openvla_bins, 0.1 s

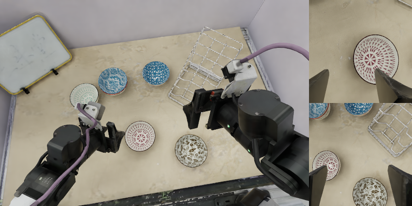R 126 3 484, -34 -53 78, 94 -16 30, 87. L -138 91 603, 40 -47 79, 92 18 -35, 64. Camera 738, -1 -37 -93

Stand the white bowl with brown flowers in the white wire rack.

128 128 128 128 128 128 255 132 128 135 129 130 131 147
